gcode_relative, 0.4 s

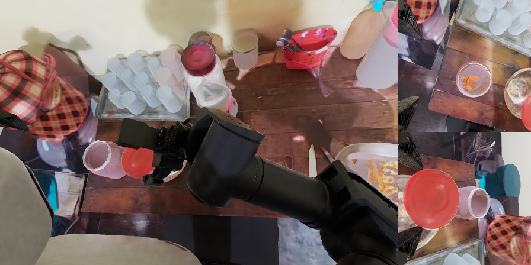R 271 95 169, 1 74 -68, 100 -2 0, 91. L 281 419 253, 6 -16 -99, -94 -34 0, 92. Camera 149 -202 716, 33 26 -91, 9 -97 -24

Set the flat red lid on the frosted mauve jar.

T1 G91 G1 X6.1 Y42.9 Z-10.9 A-0.3 B0.1 C-0.2 S85.4
T2 G91 G1 X0.0 Y0.0 Z0.0 A0.0 B0.0 C0.0 S92.2
